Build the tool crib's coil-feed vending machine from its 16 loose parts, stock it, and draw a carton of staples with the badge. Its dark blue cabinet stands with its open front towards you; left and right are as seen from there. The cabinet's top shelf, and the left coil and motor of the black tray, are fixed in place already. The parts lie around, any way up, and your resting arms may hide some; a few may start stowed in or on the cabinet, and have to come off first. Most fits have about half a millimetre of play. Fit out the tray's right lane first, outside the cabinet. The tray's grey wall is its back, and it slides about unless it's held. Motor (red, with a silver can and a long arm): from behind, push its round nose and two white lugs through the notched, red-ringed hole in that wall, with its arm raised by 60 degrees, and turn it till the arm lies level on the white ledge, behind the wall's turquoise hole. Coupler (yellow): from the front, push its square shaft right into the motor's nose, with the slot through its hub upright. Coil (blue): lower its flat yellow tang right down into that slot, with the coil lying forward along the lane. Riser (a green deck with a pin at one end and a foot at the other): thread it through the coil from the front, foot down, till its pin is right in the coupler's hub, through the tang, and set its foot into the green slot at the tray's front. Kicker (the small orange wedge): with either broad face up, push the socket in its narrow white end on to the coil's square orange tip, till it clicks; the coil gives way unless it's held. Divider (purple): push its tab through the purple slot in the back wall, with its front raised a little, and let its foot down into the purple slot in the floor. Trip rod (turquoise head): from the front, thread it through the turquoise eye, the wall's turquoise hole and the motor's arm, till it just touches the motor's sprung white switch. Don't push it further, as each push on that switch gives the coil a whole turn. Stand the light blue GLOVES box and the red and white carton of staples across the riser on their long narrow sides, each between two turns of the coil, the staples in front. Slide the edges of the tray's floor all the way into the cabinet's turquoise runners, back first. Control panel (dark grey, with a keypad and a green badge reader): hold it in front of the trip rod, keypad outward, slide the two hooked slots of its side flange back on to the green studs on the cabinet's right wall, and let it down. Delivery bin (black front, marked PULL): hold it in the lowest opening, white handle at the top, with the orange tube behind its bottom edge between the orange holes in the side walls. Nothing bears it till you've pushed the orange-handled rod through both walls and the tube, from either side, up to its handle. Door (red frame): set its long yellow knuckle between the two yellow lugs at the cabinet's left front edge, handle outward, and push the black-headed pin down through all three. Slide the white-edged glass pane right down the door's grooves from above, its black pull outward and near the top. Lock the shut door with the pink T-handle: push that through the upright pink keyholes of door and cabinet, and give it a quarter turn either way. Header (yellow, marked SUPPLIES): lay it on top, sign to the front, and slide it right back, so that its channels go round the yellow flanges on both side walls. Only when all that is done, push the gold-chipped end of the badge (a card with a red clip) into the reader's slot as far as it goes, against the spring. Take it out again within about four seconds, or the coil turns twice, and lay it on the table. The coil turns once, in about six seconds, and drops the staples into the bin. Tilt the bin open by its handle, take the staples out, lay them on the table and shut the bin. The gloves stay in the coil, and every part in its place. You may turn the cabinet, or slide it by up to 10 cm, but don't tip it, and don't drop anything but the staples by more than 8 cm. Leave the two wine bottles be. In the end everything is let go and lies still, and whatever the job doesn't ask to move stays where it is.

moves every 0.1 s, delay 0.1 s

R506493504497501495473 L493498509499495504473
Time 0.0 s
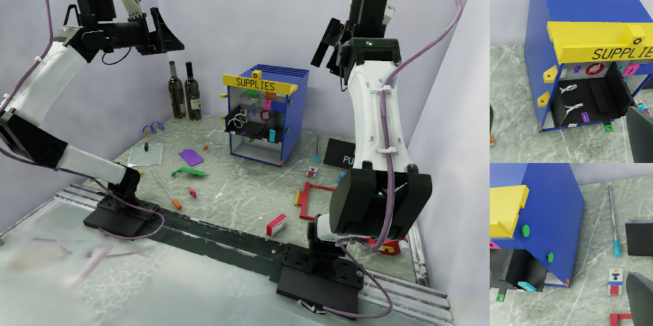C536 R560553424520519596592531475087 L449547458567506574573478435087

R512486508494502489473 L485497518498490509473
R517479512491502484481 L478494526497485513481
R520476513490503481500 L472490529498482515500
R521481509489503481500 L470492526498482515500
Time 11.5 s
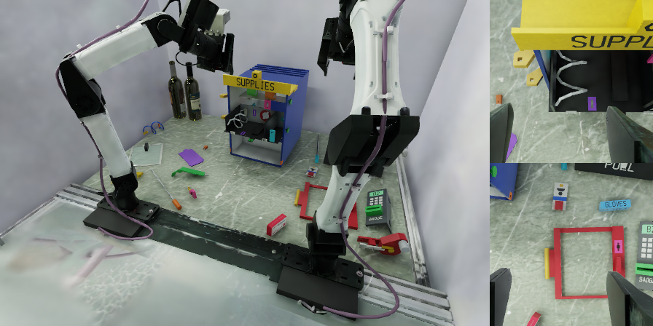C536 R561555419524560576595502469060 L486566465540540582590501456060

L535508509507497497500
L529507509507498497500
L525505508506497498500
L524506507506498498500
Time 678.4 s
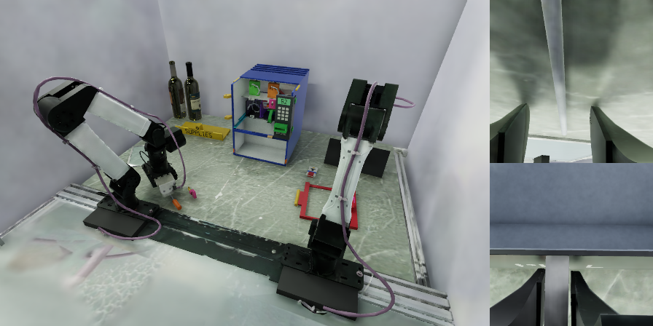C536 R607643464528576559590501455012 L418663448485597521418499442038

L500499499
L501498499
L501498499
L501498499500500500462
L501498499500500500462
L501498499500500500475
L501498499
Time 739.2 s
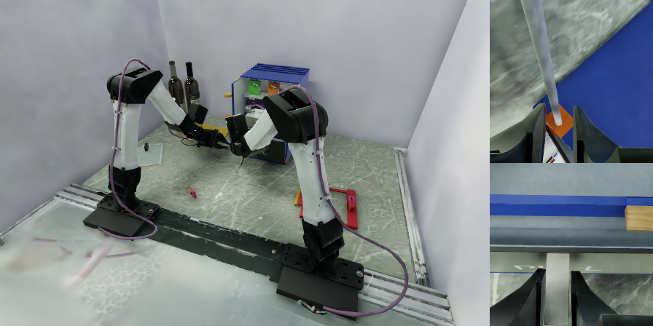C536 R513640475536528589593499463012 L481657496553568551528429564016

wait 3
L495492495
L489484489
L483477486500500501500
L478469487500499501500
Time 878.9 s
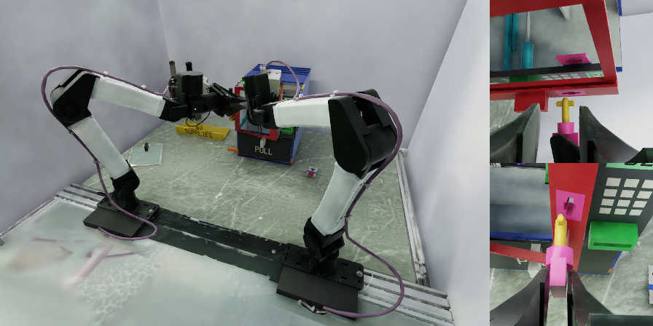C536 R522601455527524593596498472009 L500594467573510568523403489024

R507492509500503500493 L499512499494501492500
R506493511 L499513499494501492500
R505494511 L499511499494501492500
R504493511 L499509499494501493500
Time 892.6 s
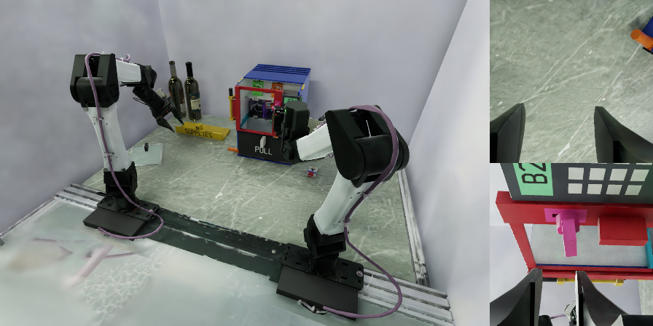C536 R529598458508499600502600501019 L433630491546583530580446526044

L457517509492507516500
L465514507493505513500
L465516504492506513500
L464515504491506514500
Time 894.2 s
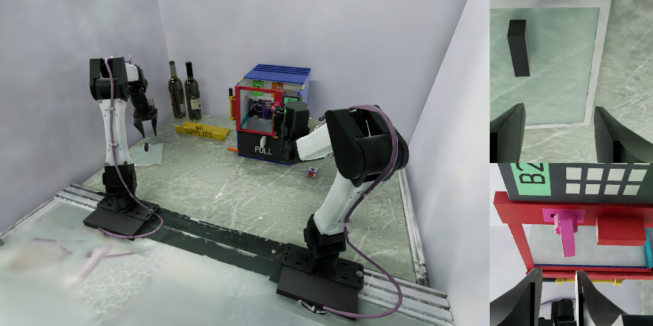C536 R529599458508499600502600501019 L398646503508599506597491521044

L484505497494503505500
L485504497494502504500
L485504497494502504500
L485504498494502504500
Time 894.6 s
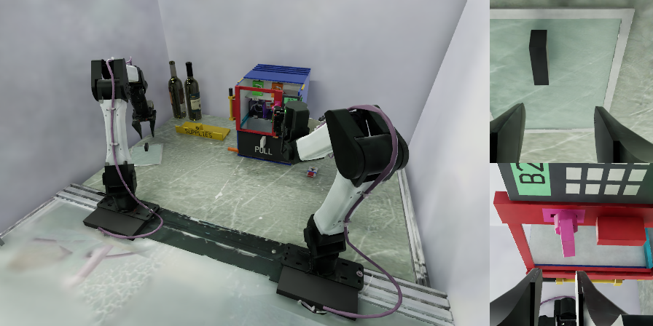C536 R529599458508499600502600501019 L395648503504600504598495519044

L488503496495502503500
L491502495495501502500
L493500494496501501500
L494500495496501501500
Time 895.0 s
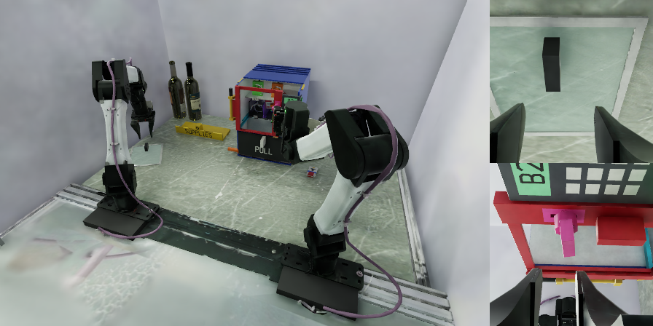C536 R529599458508499600502600501019 L394649504502600502598498519044

L494500495496501501500
L494500495496501501500
L495500495497500501500
L497501496
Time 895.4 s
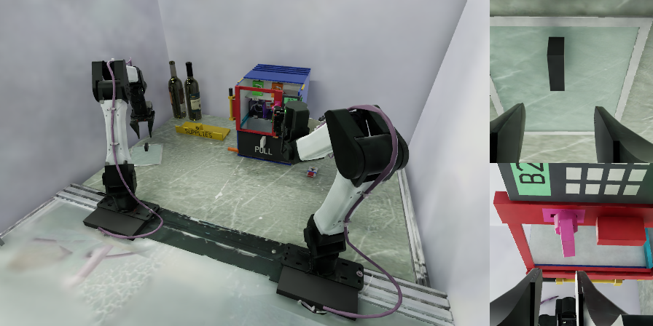C536 R529599458508499600502600501019 L393648504501600501598499518044

L499501497
hold
hold
hold
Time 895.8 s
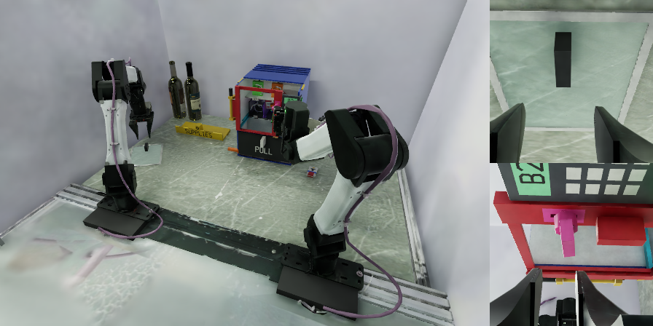C536 R529599458508499600502600501019 L392648503501600500598499518044

hold
L501510502
L501518503
L501523502
L501521502
L501519502
L501516503
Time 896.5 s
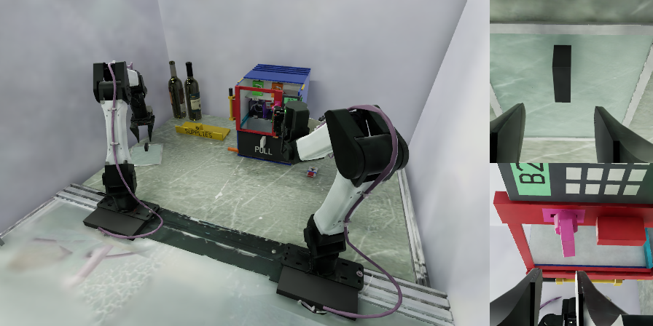C536 R529599458508499600502600501019 L392653503501600498598500518044

L501516503
L501514502
L501513502
L501513502
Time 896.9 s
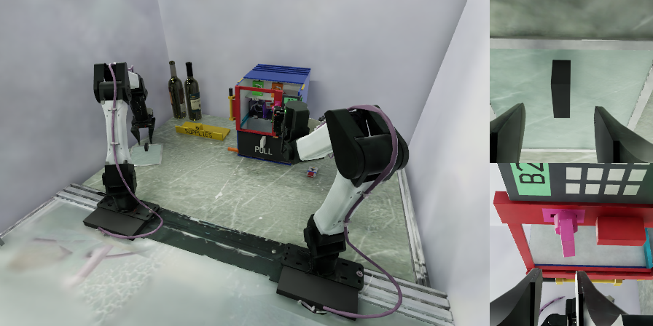C536 R529599458508499600502600501019 L392656503501600498598499518044

L501514501
L501516500
L501513500
L501510501
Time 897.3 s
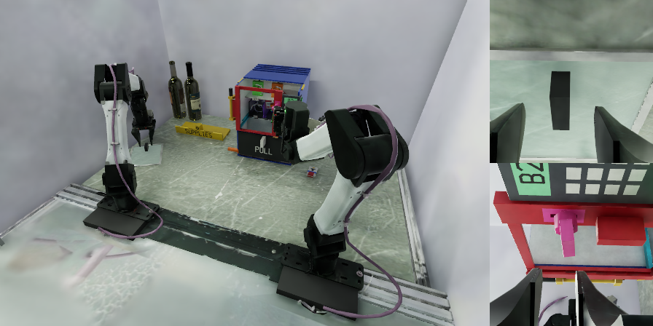C536 R529599458508499600502600501019 L392658503501600498598499518044

L501507501
L501505501
L501505500
L501505500
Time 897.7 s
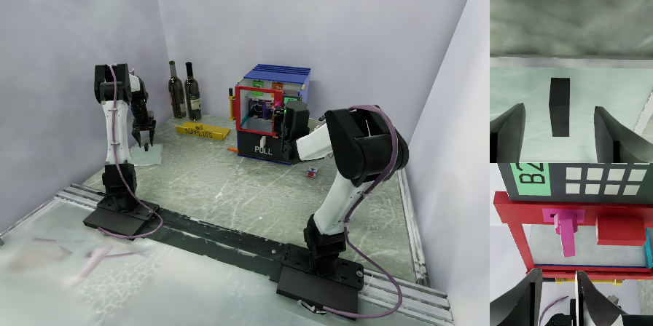C536 R529599458508499600502600501019 L392659504501600499598499518044

L501504500
L501502500
L501501501
hold
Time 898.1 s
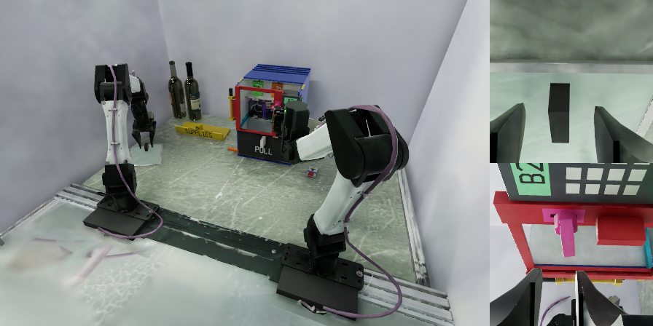C536 R529599458508499600502600501019 L392660503501600499598499518044

hold
hold
L501499500500500500460
L501499500500500500460
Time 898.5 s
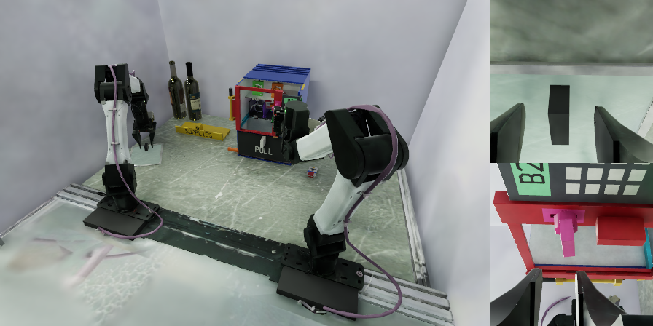C536 R529599458508499600502600501019 L392661504501600499598499518038

L500499500500500500469
L500499500500500500489
L500499500500500500489
L500499500500500500489
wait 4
R505491495499501500500 L500486500
R509482490498501499500 L500474500
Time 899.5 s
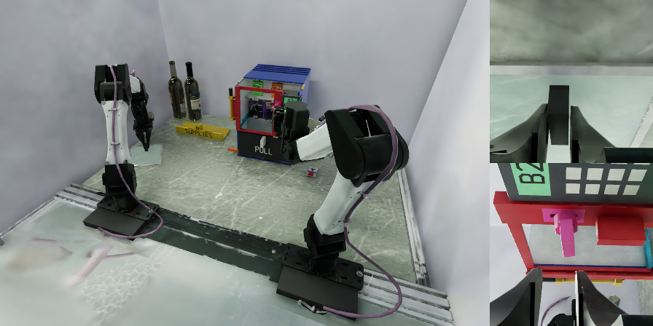C536 R529599458508500600503600500019 L392661504501600499598499518012

R514470483497501499500 L513458496506502500490
R518458480498501499500 L526444493511504500490
R521451479497501498500 L540433486516505500490
R522452480495501497500 L550426486521506500490
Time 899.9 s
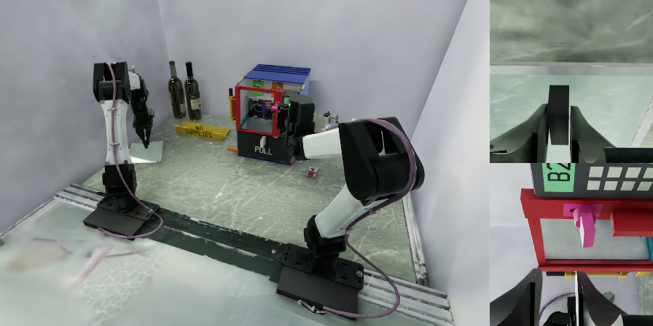C536 R532592453509502600503600498019 L395654502500600502599499516012

R515470485495500497500 L548434488521505500490
R508487492495500498500 L541447490518504499490
R502502497495499499500 L534458494516502499490
R502502501496499499500 L523473497512500499490
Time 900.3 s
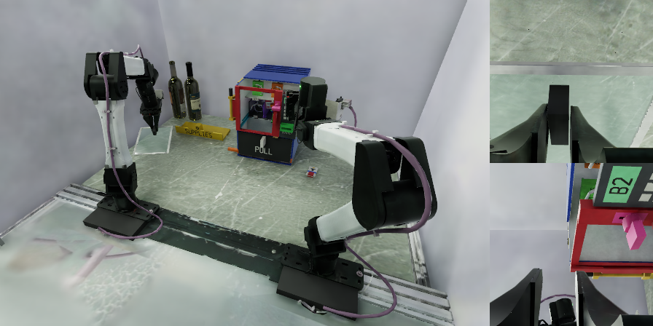C536 R536582449510504599505600496019 L409635497501598520600498507012

R502495501 L523472497513501500490
R502491501 L526467497515501500490
R503489501 L531460496517502500490
R502489501 L526464498515501499490
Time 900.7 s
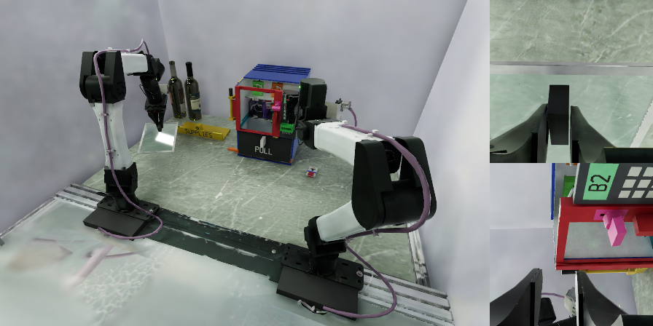C536 R536584449510508599506600492019 L417629494501596527600498504012

R501493500 L525464498516501498490
R500497500 L525466498516500499490
L529463496517501499490
L526466498515501499490
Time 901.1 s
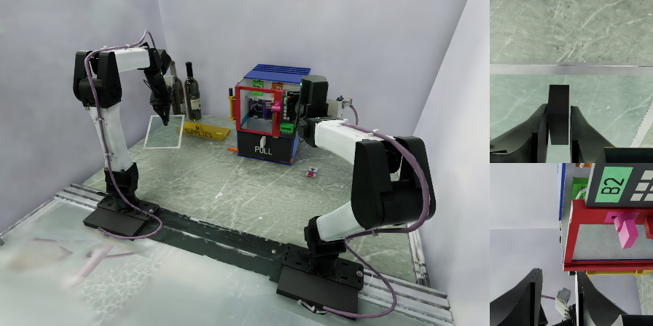C536 R537582449510506599506600493019 L425621491502593537600498499012

L526464499516501498490
L525463500517500498490
L530458499519501498490
L526461500518501497490
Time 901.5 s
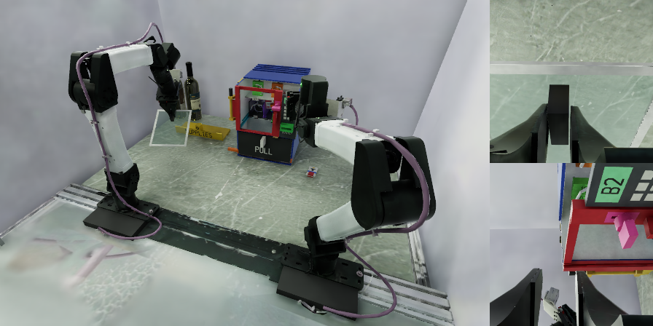C536 R537582449510506599506600493019 L433614488503589545600500494012

L526457501519501496490
L526454503520500496490
L532450503522500496490
L529453505520500495490
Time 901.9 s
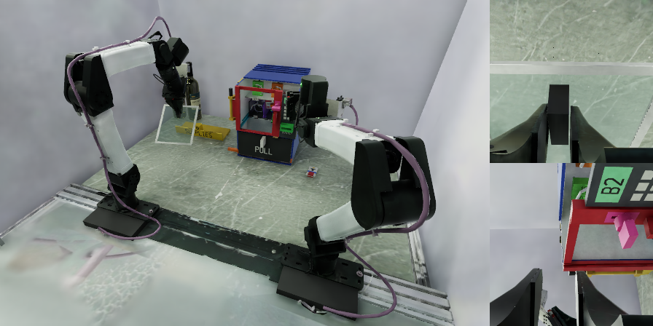C536 R537582449510506599506600493019 L441608485504585553599502489012

L527451504521500495490
L526449504522499495490
L531445502524500495490
L528449502521500493490
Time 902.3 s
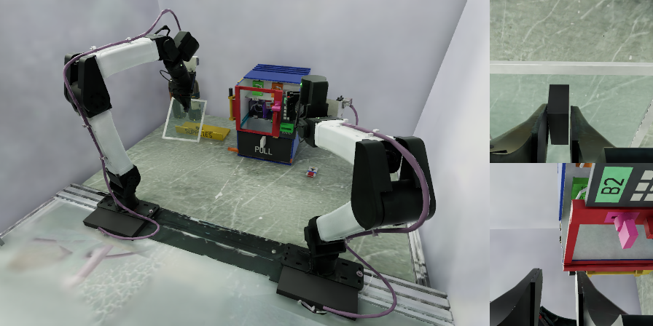C536 R537582449510506599506600493019 L450601482506578562599505484012

L526448503521499492490
L526447504522498492490
L531443502523499493490
L528449502520500492490
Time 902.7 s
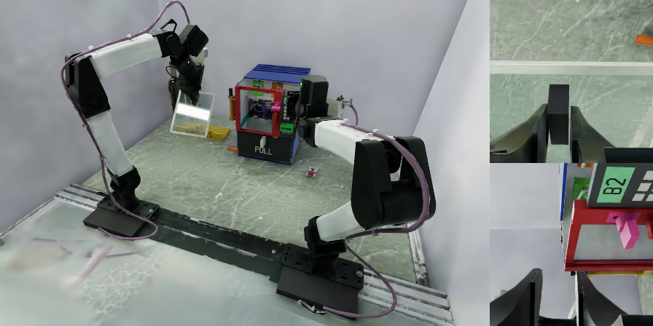C536 R537582449510506599506600494019 L459593480509570571598507480012

L528451503520499492490
L528455504520499493490
L534452502521499494490
L532456503518500493490
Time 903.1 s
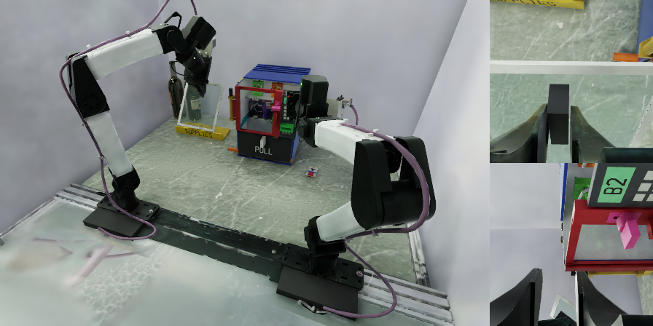C536 R537582449510506599506600494019 L467585476514561578597510476012

L531454504519499492490
L529453503520499493490
L534449500522500493490
L530454500519500493490
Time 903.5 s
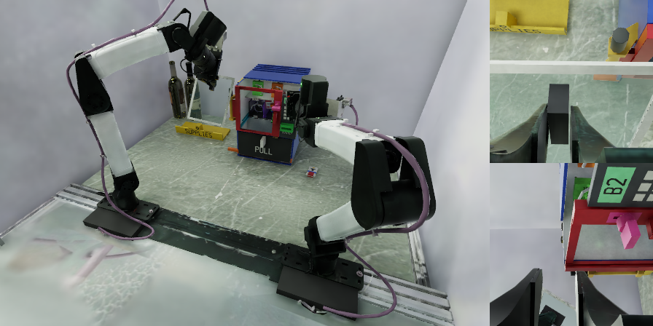C536 R537582449510506599506600494019 L476578474518551584595512473012

L529453501519500492490
L528452501519500493490
L534447498521501493490
L529452498518501492490
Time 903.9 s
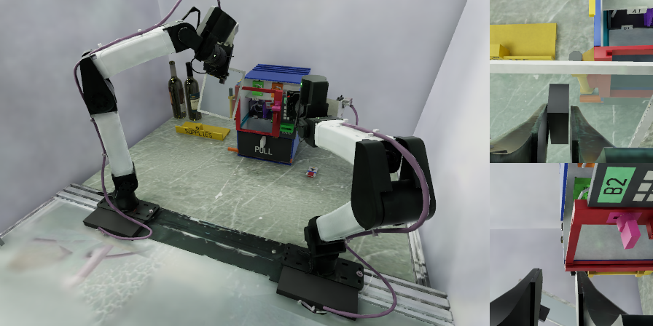C536 R537582449510506599506600494019 L486571472522540589594516469012

L529453497518500492490
L528451498518500492490
L534447495520501491490
L528452495517501491490
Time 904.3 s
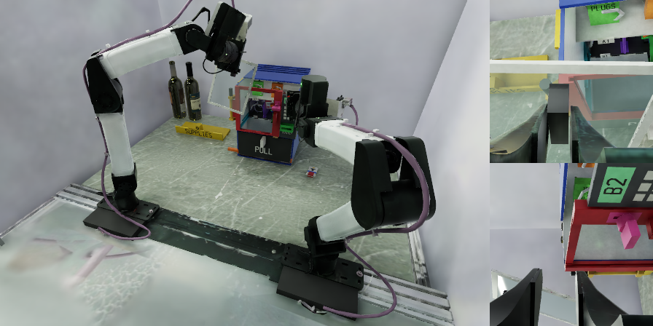C536 R537582449510506599506600494019 L495565469527529592592521467012

L528453494517501491490
L525453495517500491490
L526452495517500490490
L522456494514501490490
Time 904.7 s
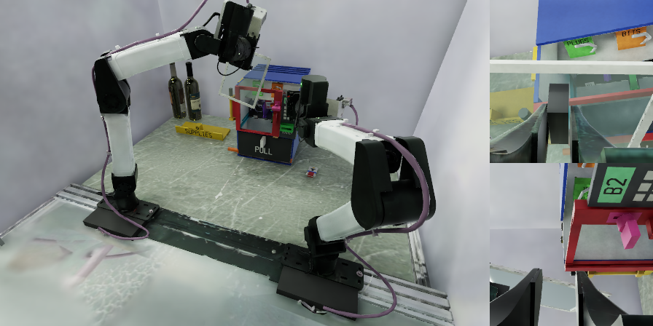C536 R537582449510506599506600494019 L505559467531517593590526465012

L518462501512500490490
L513466506510499489490
L509469507508499489490
L506473509506499489490
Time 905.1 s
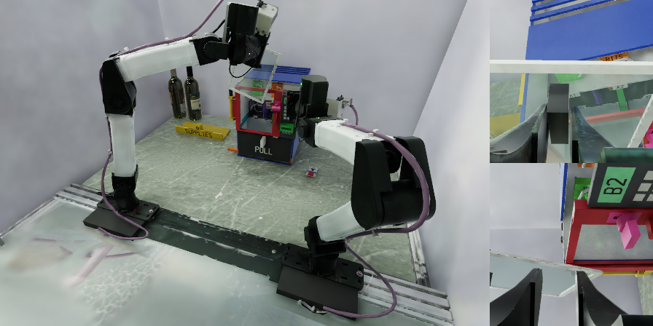C536 R537582449510506599506600494019 L512555466534509594589529465012

L504476509504499490490
L503477510504500490490
L502478512503500490490
L502479513503500490490
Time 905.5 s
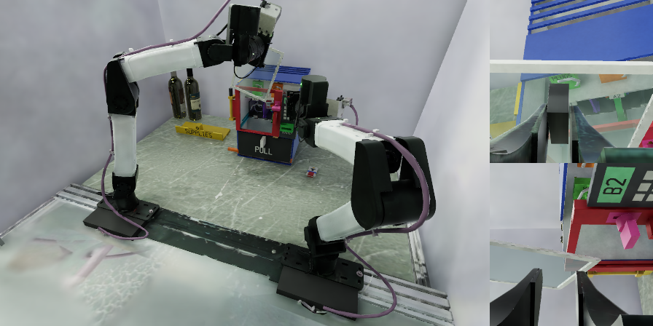C536 R537582449510506599506600494019 L514555468534507594589530466012

L503480512503500490490
L503479509503500491490
L502478506503501491490
L501476504503501490490
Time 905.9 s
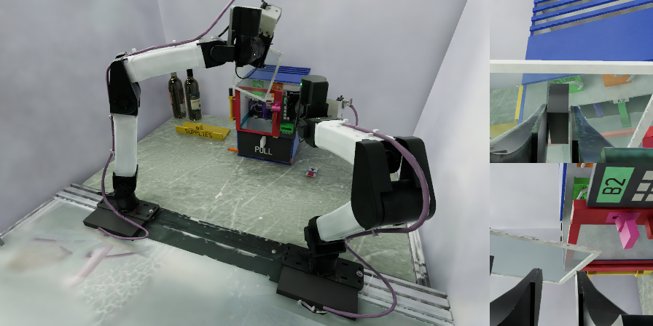C536 R537582449510506599506600494019 L514556470532507594590530467012

L500475503503501490490
L499475503503500490490
L499475504503500490490
L499477503503500491490
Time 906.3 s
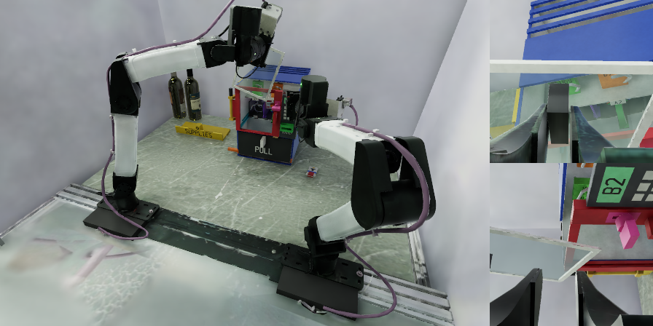C536 R537582449510506599506600494019 L514555470533506594590529466012

L500484503502500493490
L500492501501500496490
L500497500
L501500499
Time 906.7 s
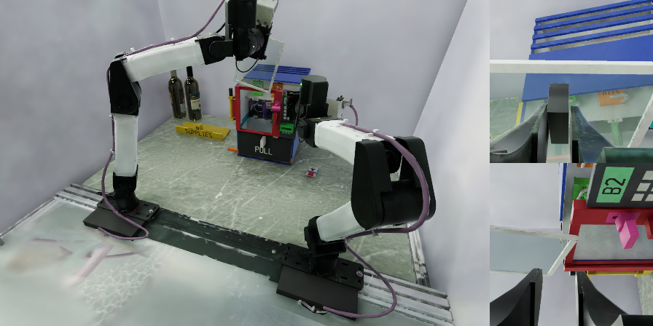C536 R537582449510506599506600494019 L514550471533501594592523468012

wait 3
L501501502
L502502504
L504502506
L505503508
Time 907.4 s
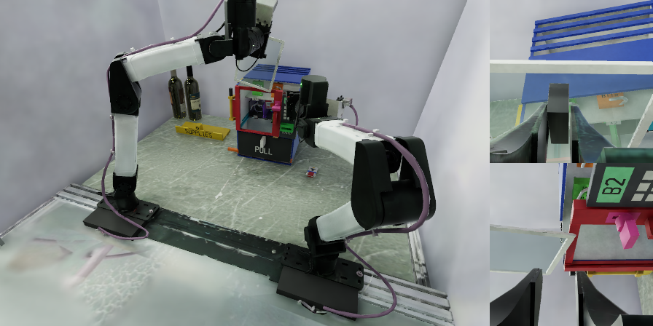C536 R537582449510506599506600494019 L514549472533501594592522468012

L505504508
L505505508
L503505505
L502504503
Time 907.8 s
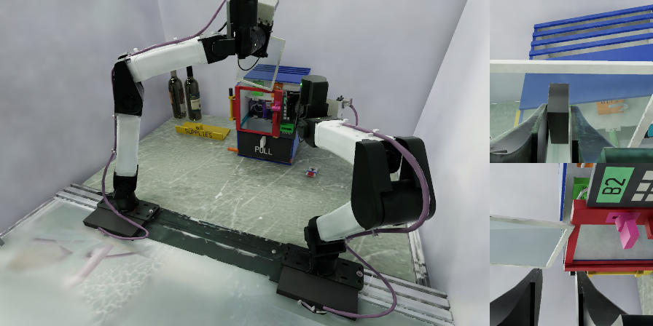C536 R537582449510506599506600494019 L515549474533501595592521468012

L505504501
L508504500
L507504500
L509504498
